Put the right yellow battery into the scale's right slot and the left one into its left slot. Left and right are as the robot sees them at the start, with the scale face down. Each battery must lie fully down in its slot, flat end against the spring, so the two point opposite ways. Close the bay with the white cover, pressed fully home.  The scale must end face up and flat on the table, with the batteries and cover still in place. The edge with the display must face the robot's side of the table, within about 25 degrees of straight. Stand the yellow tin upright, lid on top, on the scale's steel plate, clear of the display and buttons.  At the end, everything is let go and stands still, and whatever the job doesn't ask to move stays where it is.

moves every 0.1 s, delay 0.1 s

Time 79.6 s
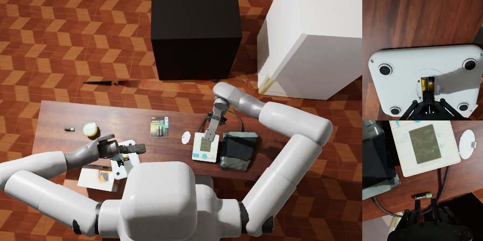C572 R530778335498600492406501533018e584671296 L419803298499600500528500404000e363692266

L500475500500500500540
L500462500500500500540
L501474502501500500540
L501491502501500500524
L500499499500500500511
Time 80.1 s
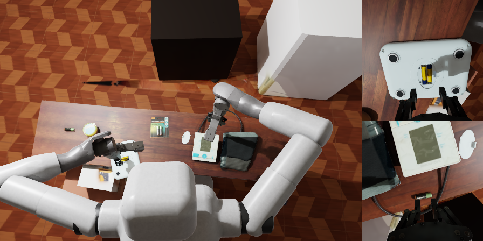C572 R530778335498600492406501533018e584671296 L419792298499600500528501404048e361689262

hold
hold
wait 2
R494502501e495500504
R477509503501500499500e481500514
R458518505502499499500e463500525
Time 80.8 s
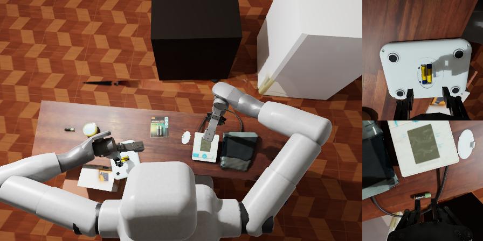C572 R526778336498600493406500534018e579671299 L419792297499600500528500404051e361689262

R445526504503498498500e449502530
R444527502504498498500e445505527
R450524499504497499500e451506520
R468516498503497499500e466504512
R487508498e485503505
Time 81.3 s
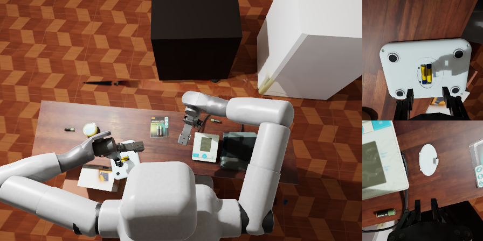C572 R501789336499600500405499530018e559672308 L419792297499600500528500404051e361689262

R498503499
hold
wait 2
R494508495
R489515490
R491511490
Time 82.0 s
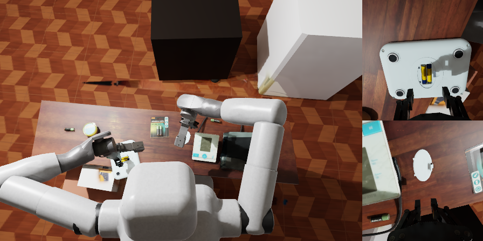C572 R499793335500600501405500531018e556675309 L419792297499600500528500404051e361689262

R493509491e502516502
R492510492e502518502
R490512489
R492509492
R493507494
